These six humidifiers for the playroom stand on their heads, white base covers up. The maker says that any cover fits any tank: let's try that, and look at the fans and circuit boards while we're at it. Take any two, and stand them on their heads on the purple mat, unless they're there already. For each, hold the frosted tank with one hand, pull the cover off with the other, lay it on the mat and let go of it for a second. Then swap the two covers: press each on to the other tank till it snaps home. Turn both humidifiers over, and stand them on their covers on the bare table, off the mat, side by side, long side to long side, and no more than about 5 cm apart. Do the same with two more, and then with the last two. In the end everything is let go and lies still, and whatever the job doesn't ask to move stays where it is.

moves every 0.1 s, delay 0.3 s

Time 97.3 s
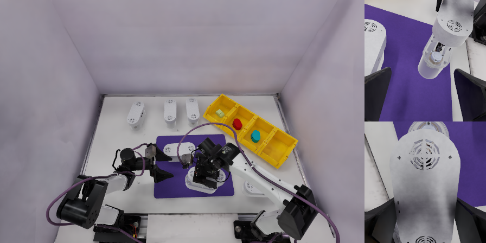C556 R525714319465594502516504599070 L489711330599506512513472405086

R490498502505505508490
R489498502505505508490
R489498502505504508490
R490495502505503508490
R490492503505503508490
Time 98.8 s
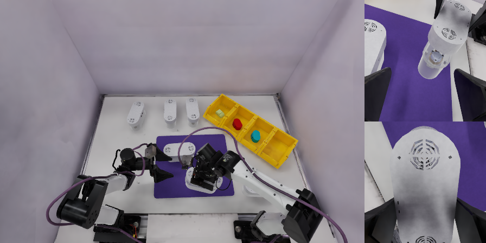C556 R522716319460591510523499597070 L489711330599506512513472405086

R500502498
R500502498
R500502499
hold
hold
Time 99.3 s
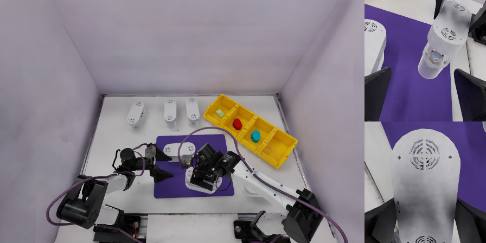C556 R521716319459591510523499597070 L489711330599506512513472405086

hold
R500503499499499500490
R499505499498499501490
R499507499
R499507501
R499507502
R499506503
R499506503
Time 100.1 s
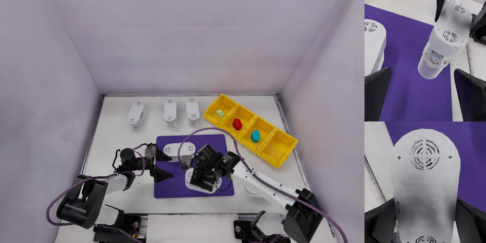C556 R521717318459591508523502597070 L489711330599506512513472405086

R500506503
R500507503
R500507503
R500507503
R499506503
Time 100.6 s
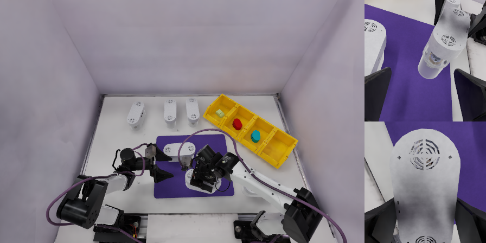C556 R521719317458591508522502597070 L489711330599506512513472405086

R499506503
R499506503
R500507503
R500507503
R500507503
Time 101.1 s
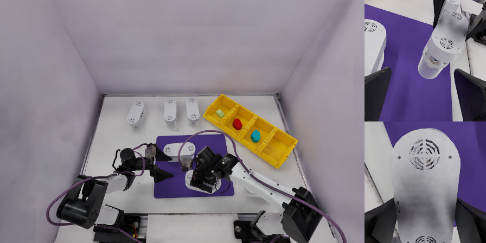C556 R521722317458591508522502597070 L489711330599506512513472405086

R500507504
R500507504
R500506503
R499506503
R499506503
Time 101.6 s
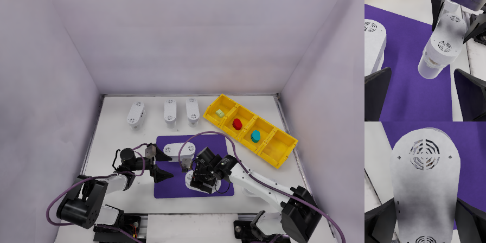C556 R521724317458591507522502597070 L489711330599506512513472405086

R499506504
R499506503
R500506503
R500507502
R501508501
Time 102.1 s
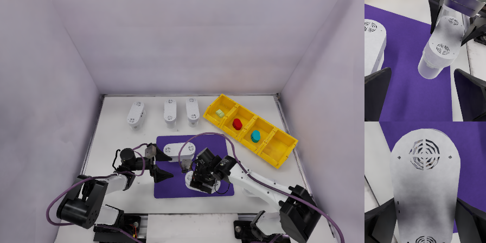C556 R521726318458590508522502597070 L489711330599506512513472405086

R502509500
R502510500
R500500500500500500490
hold
R500499500
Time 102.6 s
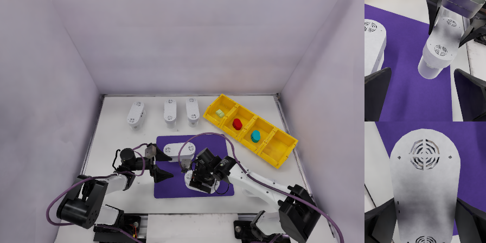C556 R520726318457590509523501597070 L489711330599506512513472405086

hold
R501502500
R501504500
R505508497498500497490
R509513493496500495490
R512517491495500493490
R515520488493500492490
R518524486492500490490
R520527484491500489490
R520527483491500488490
R522525482491500488490
R524527480490500487490
R526529479489500486490
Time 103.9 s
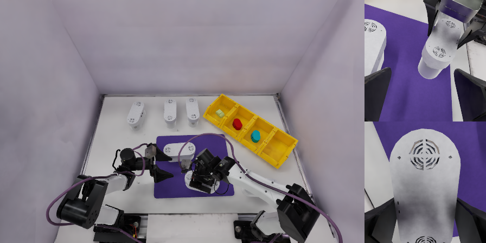C556 R521728319458590509523501597070 L489711330599506512513472405086

R527531478488500485490
R527532477488500485490
R529533476488500485490
R530533475488500484490
R530532475488500484490
R530532476488500484490
R530532476488500484490
R530532476488500484490
R530532476488500484490
R530532476488500484490
R530532476488500484490
R530532476488500484490
R522522482491500489490
R514513489495500493490
R506504495498500498490
R499497501500500501490
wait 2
R500490500
R500481500
R499469502496503506490
R497457504492505511490
R489449512490508519490
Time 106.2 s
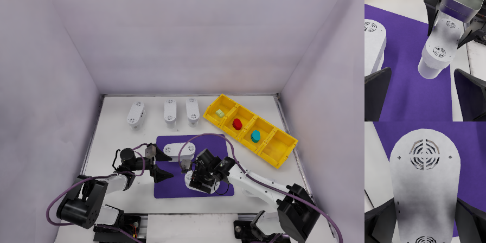C556 R521728318458590509523501597070 L489711330599506512513472405086

R486446519489510523490
R482449521487510525490
R479453521486509525490
R476459523484509526490 L491491504495497496500
R475463525483509526490 L482481507490493492500
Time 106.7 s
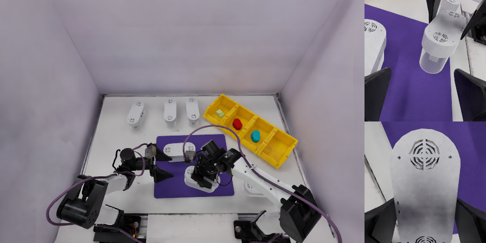C556 R520718321448585503530515594070 L489711330599506512513472405086

R474464527484509527490 L474470511486490488509
R471461532486509528490 L471465509483490486509
R475463525492506523490 L481471502487495489507
R475461527492506524490 L482470502487495488500
R475460529492506525490 L480469503485494487500
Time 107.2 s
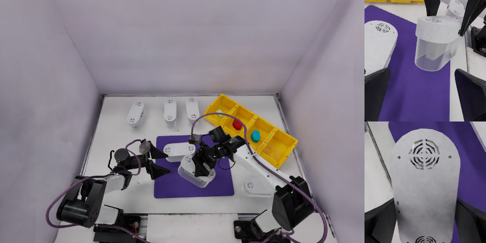C556 R514711330428569495537544582070 L482706336597499523521460411093

R479463526494505522490 L483476503487495490500
R479463530493506523490 L482473507486494488500
R478460531492506525490 L482470510485493487500
R481462526495504522490 L485475509488494490500
R481461530494505523490 L483471517487492489500
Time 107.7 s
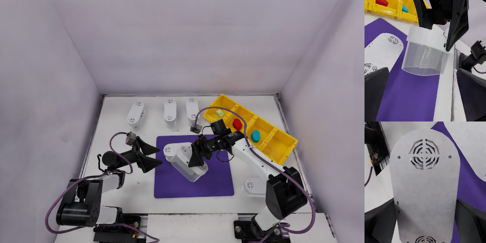C556 R508707336417556495536560571070 L475696339594491533523445419093

R481459531493506524490 L484465523487490487500
R484462526495505521490 L486470523490491489500
R485463528494505522490 L485470528486489488500
R485465528492506523490 L486470531483488487500
R489470522494504520490 L488474528486489489500
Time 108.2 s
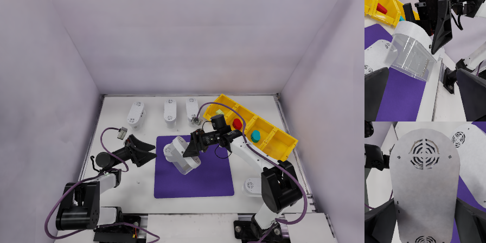C556 R500701346407537499530576558070 L469687343589485543521429432093

R489470525493505521490 L486474533485488488500
R489466527493506521490 L484478537483487487500
R491466523497505519490 L485483533485488489500
R491466525496506519490 L488498528485488488500
R492466523497506518490 L491513522485488489500
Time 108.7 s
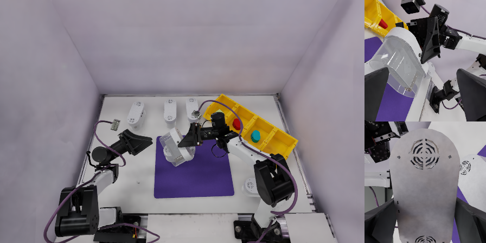C556 R495697353402521503520587545070 L466679350583482553518419444093

R492466525497507518490 L493520519486489489500
R493468524498507516490 L499522515487490490500
R494467522500507515490 L505517511491492492500
R495465520503507514490 L509508507495494494500
R496464519505507512490 L508505506497494495500
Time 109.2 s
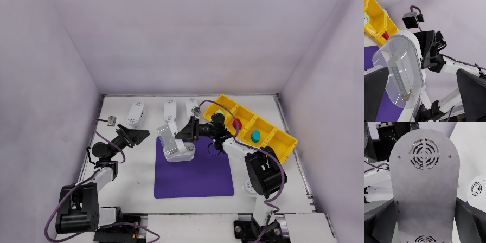C556 R491694360400505508507595529070 L462680360572484567513408464093

R496464519506507512490 L506506506497494496500
R495464519506507511490 L506508505497495496500
R495465519506507511490 L506508505497495497500
R495466518506507510490 L506508505497496497500
R496467515508506509490 L503506504498497498500
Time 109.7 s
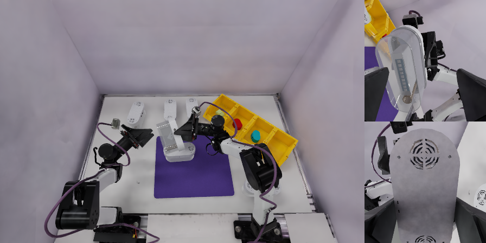C556 R490693363401499512501597522070 L465682361569484571509405469093

R497468513509506508490 L501506503498497498500
R498469512510505507490 L500505502
R498470511510505507490 L500505501
R499471511510505506490 L501505500
R499471511510505506490 L501505500
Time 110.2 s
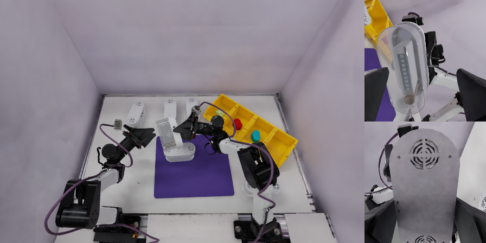C556 R489692365401495514498598519070 L467683362566484573508404472093

R499474510509504505490 L501504500
R500481507507503504490
R500489503503502502490
R501496501 L500498499
hold
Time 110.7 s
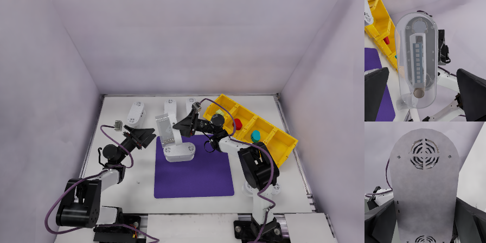C556 R488686367402490517495597526070 L467685362565485574508404474093

hold
hold
hold
L501500503
L502499506500501501500
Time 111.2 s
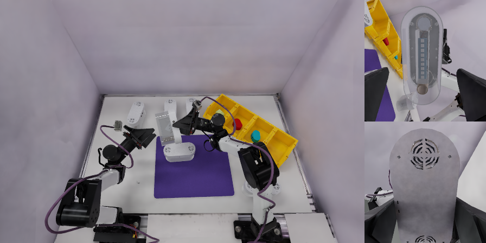C556 R488685368402488518494596528070 L467684362565484574508404473093

L502498509
L502494511
L509491511
L516489511503501501500
L522491511
L522493512
L514494513
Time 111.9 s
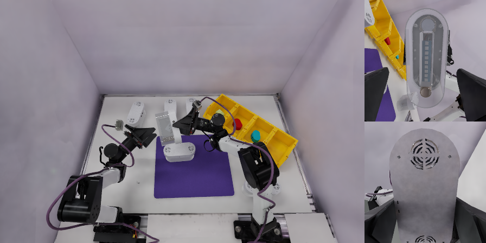C556 R488685368402489518494596527070 L469685364566485573507404474093

R500498499 L511494513502498502500
R500498499 L509494513502497502500
R500498499 L510494512502498502500
R500498499 L508494510502498501500
L505494510503498501500
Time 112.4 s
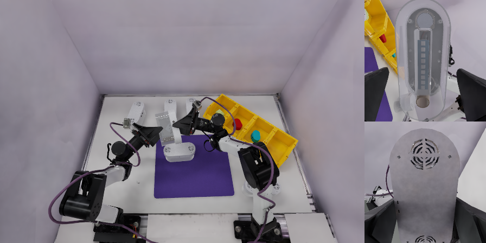C556 R488685368402489518494596526070 L476685365567485573506404474093

L501493509503498502483
L500491508503498502483
L499489507504499501460
L498490506504499501460
L498493505503499501460
